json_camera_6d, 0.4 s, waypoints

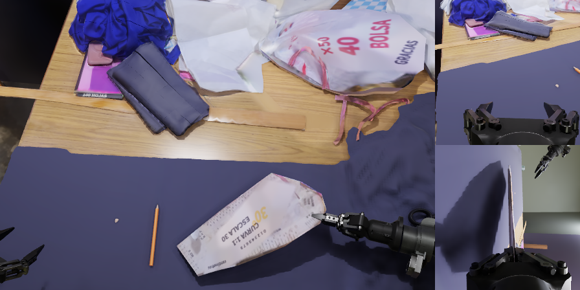R 234 172 935, -92 -17 35, -23 -50 -84, 4. L -438 214 892, 38 -36 85, 89 40 -22, 89. Camera 1003, 0 -44 -90
{"right": {"position": [0.234, 0.172, 0.935], "rotation": [-0.320, 0.851, -0.416, -0.230, -0.496, -0.837], "gripper": 0.004}, "left": {"position": [-0.438, 0.214, 0.892], "rotation": [0.256, -0.843, -0.473, 0.890, 0.396, -0.224], "gripper": 0.089}}

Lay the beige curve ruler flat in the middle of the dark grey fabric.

{"right": {"position": [0.234, 0.174, 0.942], "rotation": [-0.322, 0.850, -0.417, -0.258, -0.502, -0.825], "gripper": 0.044}, "left": {"position": [-0.438, 0.214, 0.892], "rotation": [0.256, -0.843, -0.473, 0.890, 0.396, -0.224], "gripper": 0.089}}
